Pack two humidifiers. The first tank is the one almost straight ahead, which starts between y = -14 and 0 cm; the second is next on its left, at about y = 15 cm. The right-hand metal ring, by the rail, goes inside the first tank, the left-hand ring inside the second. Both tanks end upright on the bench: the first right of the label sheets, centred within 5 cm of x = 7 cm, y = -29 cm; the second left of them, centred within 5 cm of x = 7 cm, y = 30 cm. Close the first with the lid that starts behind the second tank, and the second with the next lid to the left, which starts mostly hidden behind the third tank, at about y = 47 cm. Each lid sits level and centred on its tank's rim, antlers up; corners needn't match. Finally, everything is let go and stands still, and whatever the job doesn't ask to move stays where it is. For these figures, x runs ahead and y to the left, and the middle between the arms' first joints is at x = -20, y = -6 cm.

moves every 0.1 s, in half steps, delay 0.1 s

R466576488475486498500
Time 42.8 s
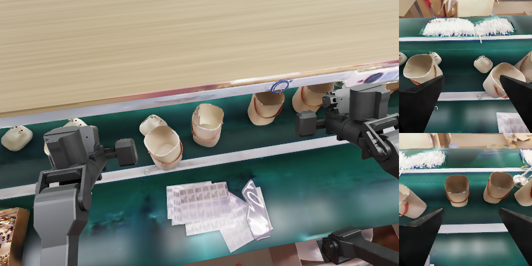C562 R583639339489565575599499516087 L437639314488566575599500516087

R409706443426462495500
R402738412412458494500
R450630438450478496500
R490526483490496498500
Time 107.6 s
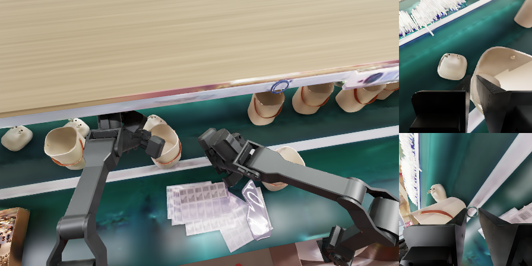C562 R508677320451574546542567438016 L458671339530574560589500454006

R521474476494526545500
R518478477495522539500
R516480478495516533500
R513486484496512524500
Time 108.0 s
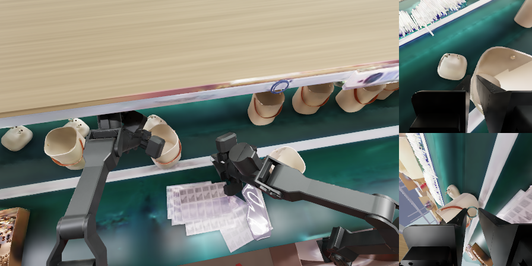C562 R511672317442562553515572432016 L458671339530574560589500454006

R510492491498506514500
R503496497498502506500
hold
hold
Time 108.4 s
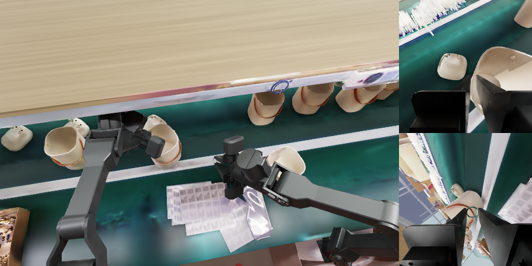C562 R513671315439557555506572431016 L458671339530574560589500454006

hold
hold
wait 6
L504498502504502502494
L512496507510504502494
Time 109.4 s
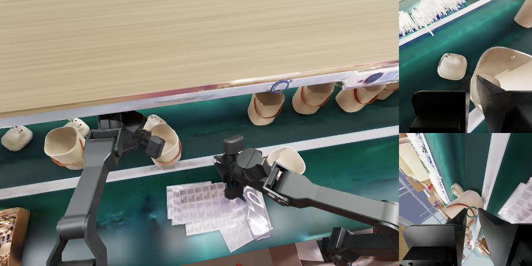C562 R513671315439557554506572431016 L458671339530574560589500454006

L523490512522506500494
L533484514530508500494
L538480512534510501494
L539476505534510501494
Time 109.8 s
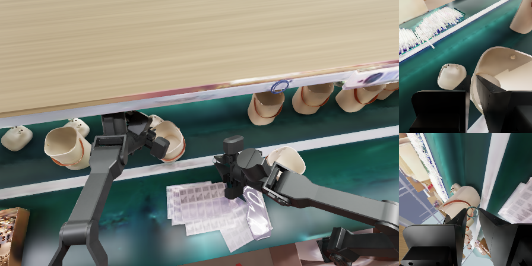C562 R513671315439557554506572431016 L463669341533564569587509451006

L537478500532508500494
L531482498527508498494
L520486500516506498494
L507496499507502499494
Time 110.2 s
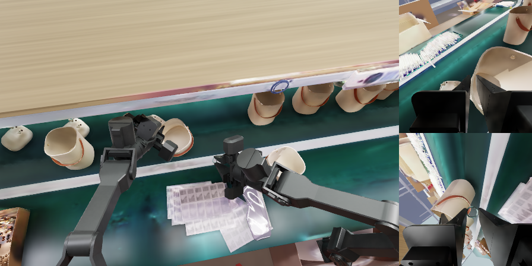C562 R513671315439557554506572431016 L470665342538549579584519448006

hold
hold
hold
hold
